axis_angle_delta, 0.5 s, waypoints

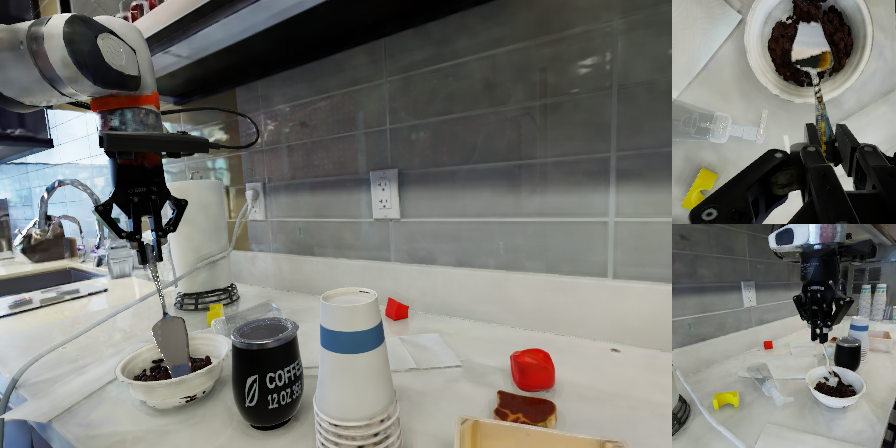R 279 -298 199, -5 -2 -100, -2 100 -1, 19. Camera -326 -139 283, 73 -68 -9, -68 -73 -6

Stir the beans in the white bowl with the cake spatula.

position: 2.8 -0.9 -2.1; rotation: 0.07 0.99 -0.13 11.0; gripper: 0.0
